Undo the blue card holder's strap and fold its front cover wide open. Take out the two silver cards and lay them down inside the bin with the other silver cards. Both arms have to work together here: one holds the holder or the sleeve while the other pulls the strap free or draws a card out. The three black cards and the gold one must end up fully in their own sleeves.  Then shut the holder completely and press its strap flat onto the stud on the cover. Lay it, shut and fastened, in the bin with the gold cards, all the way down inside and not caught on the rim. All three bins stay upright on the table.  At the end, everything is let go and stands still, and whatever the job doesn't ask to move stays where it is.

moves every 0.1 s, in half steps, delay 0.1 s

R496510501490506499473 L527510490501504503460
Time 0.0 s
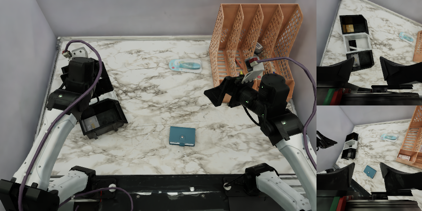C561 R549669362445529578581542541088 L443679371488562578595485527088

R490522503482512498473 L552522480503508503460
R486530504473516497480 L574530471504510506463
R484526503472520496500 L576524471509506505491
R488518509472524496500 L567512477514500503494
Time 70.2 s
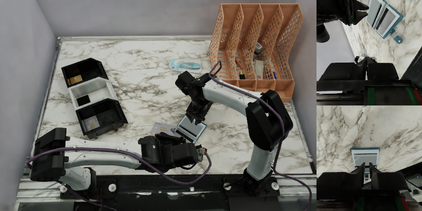C561 R539726358518597513582493443016 L504700335524568569493572431002

R470456477510502508500 L391528532469474515498
R471458475508502507500 L392532530469474517498
R472462471506504506500 L393534526467476516498
R475466470506504506500 L392536524466478518498
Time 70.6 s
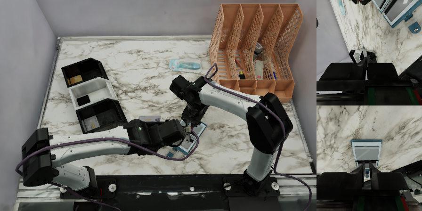C561 R534724353517597515582494444016 L491698343513574565506565425002

R475466468504504506500 L395534522464480517498
R476466466504504508500 L397532521465482515498
R477468464504504508500 L401530522465482515498
R475468464504504508500 L405524522464484513498
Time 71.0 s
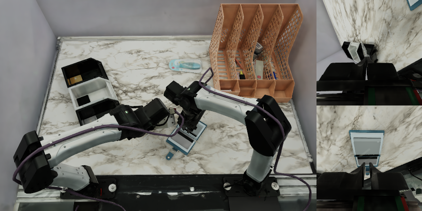C561 R530724348517597515582494443016 L476699351501581558518557420002

R481468474504502508500 L412520522464484511498
R490470486504502508500 L415514523466484507498
R498470495504504508500 L425518520466486507498
R501470498502502507500 L446524509468494508498
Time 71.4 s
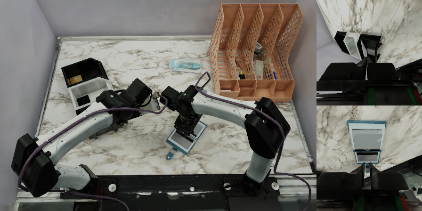C561 R527724345517597515582495443016 L461698358492586551530550419002

R500468500504502508500 L456528504468496508498
R500468500504502508500 L464526500470498506498
R500470500502500507500 L461524501471496505498
R498480499 L464522500473498503498
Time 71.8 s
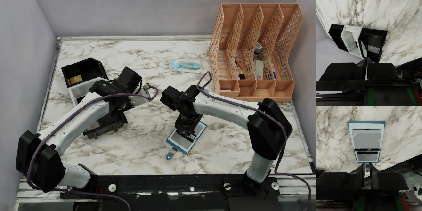C561 R527722345515598516582497443016 L454698362488589544536545418002

R498494499 L472522494476500502498
R496500501 L479522493476500502498
R494500504 L482524491478500503498
R494500504 L484524492478500503499
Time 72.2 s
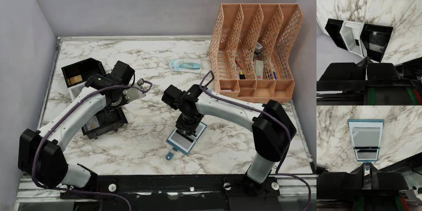C561 R528720344514598516582497442016 L450698364486590540539542418002

R496500505 L482524491478500503499
R496500505 L482522491478500503498
R497502503 L487522489478502501499
R497502503 L492524487480504502499
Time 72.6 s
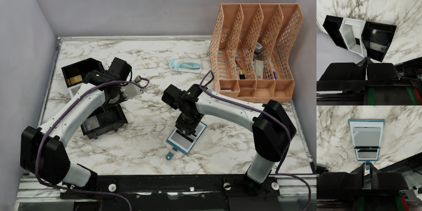C561 R527719344513598516582498443016 L447698365484591538541541419002

R499504502 L498524482480506502499
R499506502 L498524482480506502499
R500506500 L498524482480504502499
L500524483483504500499
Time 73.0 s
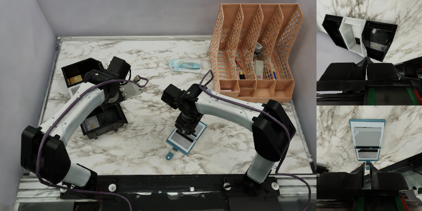C561 R527720344513598516582498443016 L447698365484592537541540418002

L499522485485504501499
L498514489489502500499
L496508492494502500499
L498506495
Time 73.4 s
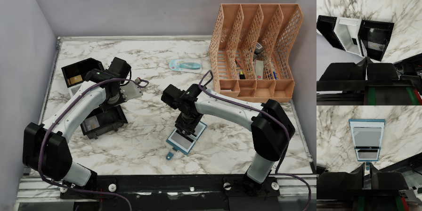C561 R527720344514598515582498443016 L447701364485594531540535415002

hold
hold
hold
L495530496
L491560495
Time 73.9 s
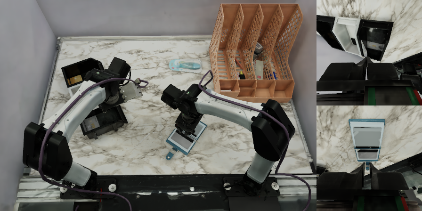C561 R527720344514598515582498443016 L447701363485594530539534414002

L488586492
L488592498
L495578509510500497499
L500568517512502496499
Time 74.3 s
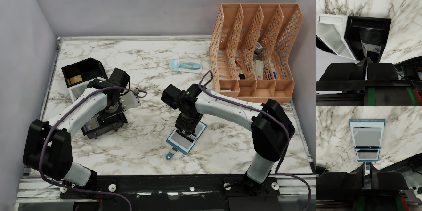C561 R527720344514598515582498443016 L444714359483595525539530413002

L503558520512502496499
L503554520510500495499
L505538517508500496514
L505522515508500496513
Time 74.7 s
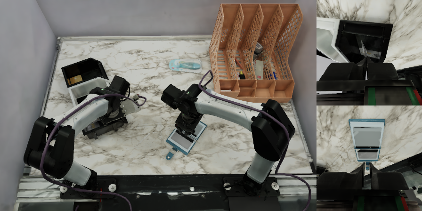C561 R527720344514598515582498443016 L444722360484595527538532413002

L504510512507500498511
L503506510
L501508504
L499508502
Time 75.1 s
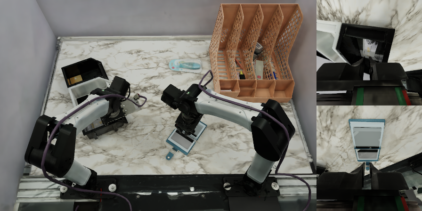C561 R527720344514598515582498443016 L444723362485594530539533414014

R507512509 L500508500
R515524518 L500504500
R520532522 L500472500
R522538522 L499440502
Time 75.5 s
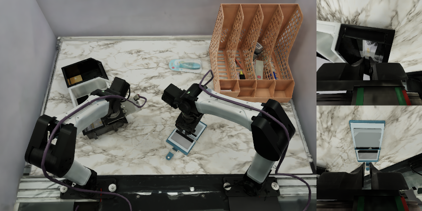C561 R528721345514598516582498443016 L444724362485594530539534414014

R516538521 L500410500
R507528515 L502412505
R509532518502500501500 L512404496507504498510
R514536522 L517408481506508500510
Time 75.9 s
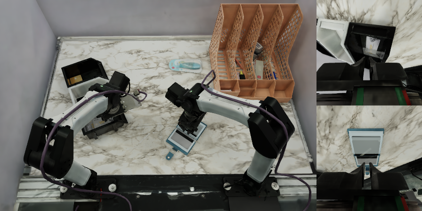C561 R530725348514598515582497442016 L445717363485594530539534414015

R513534517 L516422480504508501508
R510524514 L541438474511516500500
R502514507 L554460466517520500500
R501508504 L560472462517522500500
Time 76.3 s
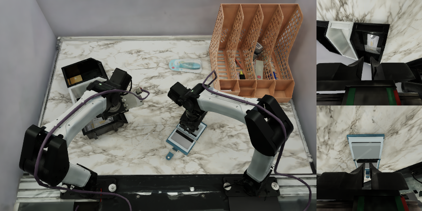C561 R532728350514598515581497442016 L449709361488593534533536413024

R502508501 L564484457520522498500
R502508501 L562490462522518497500
R503508499 L560494468524516498500
R502510501 L571492468527518495500
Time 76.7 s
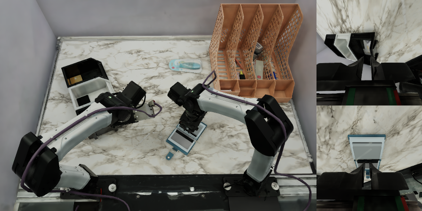C561 R532728350514598516582498442016 L460708354493591541518542411024

R502512501 L574490471530518494500
R502512501 L568488475529518491500
R502512501 L571488474529518491500
R502510501 L573486475529518489500
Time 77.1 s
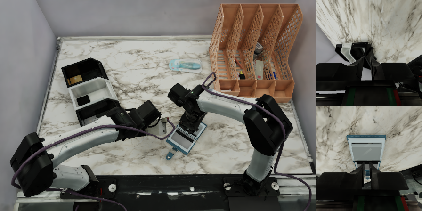C561 R532730350514598515582497442016 L470709348500587548505548413024

R499510502 L569486478529516489500
R499510502 L575488473529518489500
R499510502 L574490475529518489500
R502510501 L572492476527516490500
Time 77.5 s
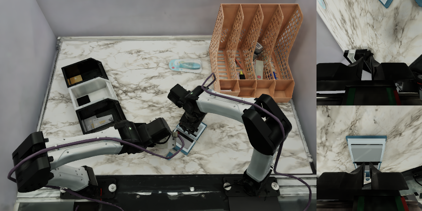C561 R532731350514598516582498442016 L483710342511581557493558419024

R502510501 L577496474527518490500
R502512501 L579494475527518490500
R500512500 L574492475527518490500
R500512500 L578492472527520490500
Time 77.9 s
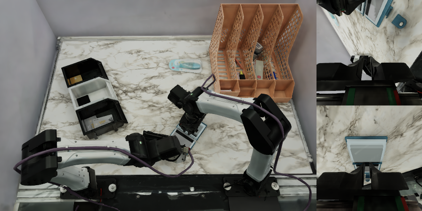C561 R532733350514598516582498442016 L494711336521575563482566427024

R500512500 L581490473527522488500
R502512501 L577490474527522490500
R502514501 L581490473527524490500
R500514500 L584490472529526491500
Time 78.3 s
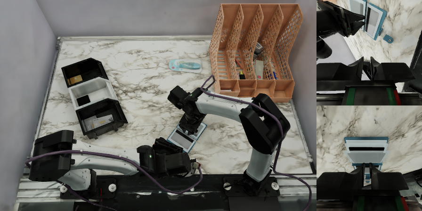C561 R532734350514598516582498442016 L506713330531569566475572436024

R500514500 L577488474527522490500
R502510501 L576498478525522490500
R502510501 L574506482525520490500
R502508501 L563522490520516490500
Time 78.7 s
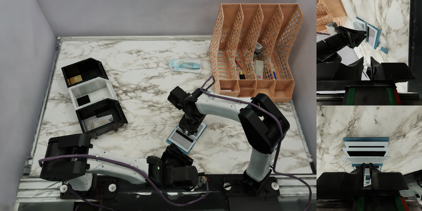C561 R532735350514598516582498442016 L516715326540562567467578447024

R502508501 L548530496516510491500
R502508501 L535526502512506489500
R502508501 L528516506508502488500
R502506501 L523510506508500488500
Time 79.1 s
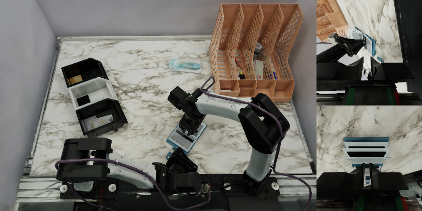C561 R532735350514598516582498442016 L522723325544559567463580453024

R502506501 L518506509506498489500
R502506501 L513506507505498491500
R502506501 L510504508505498491500
R502506501 L508504507505498491500
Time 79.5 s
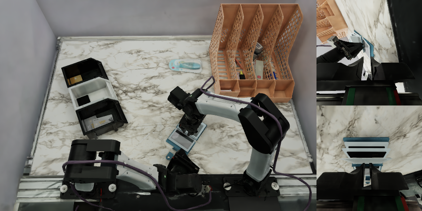C561 R532735350514598516582498442016 L524726325547558567464582455024

R502506501 L507506509505496493500
R502506501 L507504509505496493500
R502506501 L507498511505496493500
R502506501 L505492510505496493500
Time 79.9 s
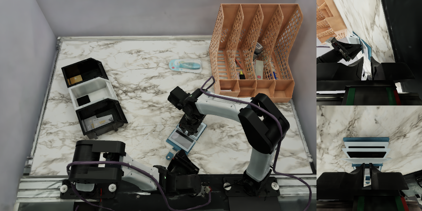C561 R532735350514598516582498442016 L524729325547557567464582455024

R502506501 L503490510505496493500
R502506501 L504490508504496495500
R502506501 L501490509504496495500
R502506501 L501490509503496497500
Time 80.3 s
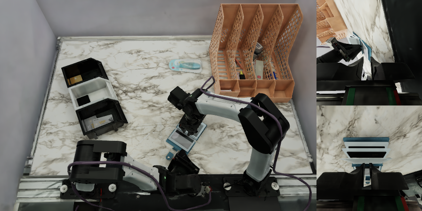C561 R532735350514598516582498442016 L525729325548557567465582455024

R502506501 L502490507503496497500
R502506501 L500492506
R502506501 L501494503
R502506501 L504494501
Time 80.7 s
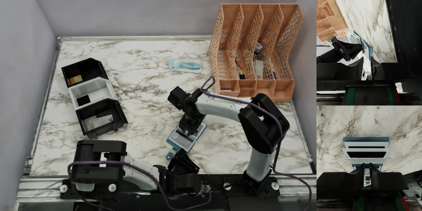C561 R532735350514598516582498442016 L524728326547556568466583456024

R502506501 L504496501
R502506501 L504496499
R502506501 L504496499
R502506501 L504496499
R502506501 L504498499
R502506501 L504498499
R502506501 L504496499
R502506501 L504498499
R502506501 L504498499
R502506501 L509502505
R502506501 L512508513501498498500
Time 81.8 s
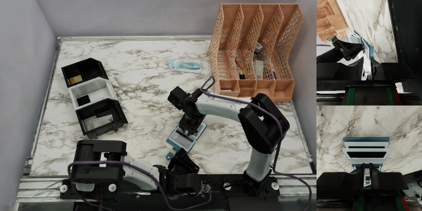C561 R532735350514598516582498442016 L524728326547555569467583456024

R502506501 L515514518
R502506501 L517520517
R502506501 L516518514
R502506501 L518514509
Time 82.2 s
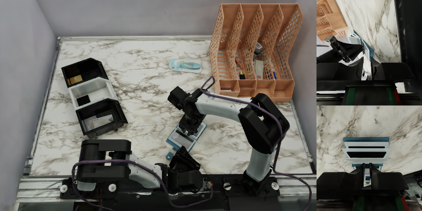C561 R532735350514598516582498442016 L526730329545555570467584456024

R502506501 L516510503
R502506501 L513506498
R502506501 L513504500
R502506501 L515504505
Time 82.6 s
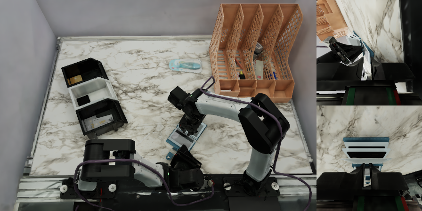C561 R532735350514598516582498442016 L527731330545554571468584457024

R502506501 L516506508
R502506501 L518508509
R502506501 L515508505494504498500
R502506501 L515506505494502498500
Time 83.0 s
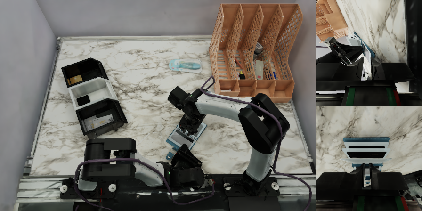C561 R532735350514598516582498442016 L527731331545554571467584457024

R502506501 L515498505495502496500
R503506499 L515492505495502496500
R503506499 L515488505495502496500
R503506499 L515482505495502496500
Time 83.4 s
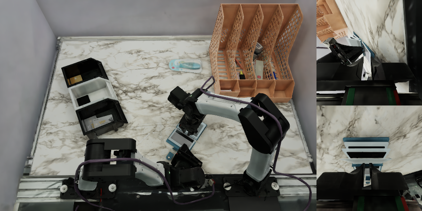C561 R532735350513598516582498443016 L527731331545554571466584457024

R503506499 L515482505496502494500
R503506499 L515482505496502492500
R503506499 L515484505496502492500
R503506499 L515482505496502492500
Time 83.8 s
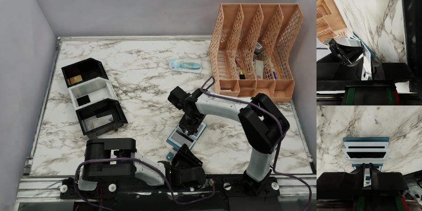C561 R532735350513598516582498443016 L527731331544555571465583457024

R503506499 L515482505496502492500
R503506499 L515482505496500492500
R503506499 L515484505497500490500
R501506498 L515484505497500490500
R501506498 L513484505499500491500
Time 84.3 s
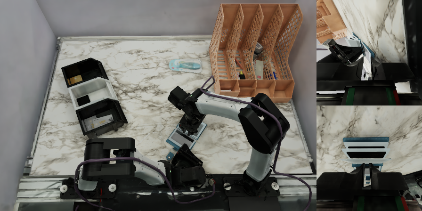C561 R532735351513598516582498443016 L528731332544557570464582456024

R501506498 L513484505499500491500
R501506498 L513484505499500491500
R501506498 L511484504501500492500
R501506498 L511484504501500492500
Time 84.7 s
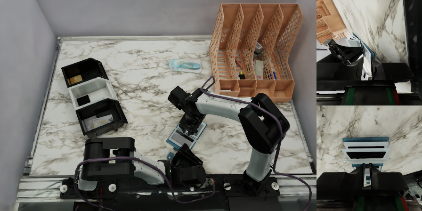C561 R532735351513598516582498443016 L528731332545557569464582455024

R501506498 L511484504501498492500
R501506498 L511484504501498492500
R501506498 L511484504501498492500
R501506498 L509486503501498492500
R501506496 L509486503501498492500
R499506496 L508488503502500494500
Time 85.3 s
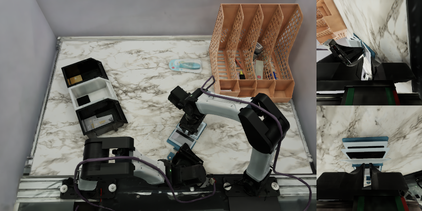C561 R532735351513598516582498443016 L528731332545557569465582455025

R499506496 L508490503502500494500
R499506496 L506492502
R499506496 L506492500
R499506496 L506494502
R499506496 L506494500
R499506496 L506494502
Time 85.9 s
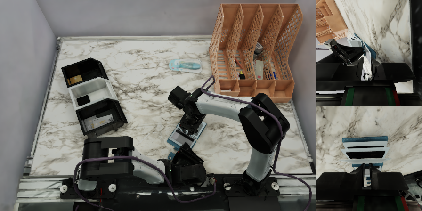C561 R532735351513598516582498443016 L529730332546556569466583455025

R499506496 L504494499
R499506496 L504496499
R499506496 L504496501
R499506496 L504496499
R499506496 L503498499
R499506496
R499506496
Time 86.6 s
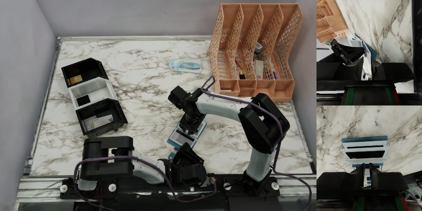C561 R532735351514598516582498443016 L529730332546556569467583455025

R503508492
R505512491497500497500
R508514490495500496500
R510516489495500496500
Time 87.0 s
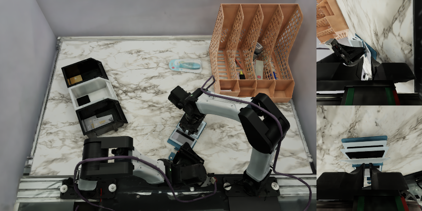C561 R532735351514598516582498443016 L529729332546555569467583455025

R508516488495500496500 L495500496500492500500
R508516488495502496500 L491502495500484500500
R508516488495502496500 L487508493500484500500
R508516488495502496500 L483516494501488503500
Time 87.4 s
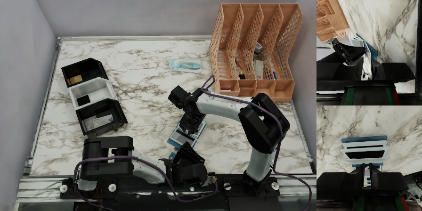C561 R532735351513598516582498443016 L530728333546554571470584455025

R508516488495502496500 L480526491498494506500
R508516488495502496500 L479532488497498509500
R508516488495502496500 L479534488496498511500
R508516488495502496500 L479536488496498511500
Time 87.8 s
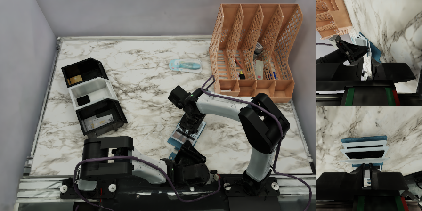C561 R532735351513598516582498443016 L530726333545551573475586455025

R508516488495502496500 L479536486495500513500
R508516488493502495500 L479536486495500513500
R508516488495502496500 L479536488495500513500
R508516488495502496500 L479536488495500513500
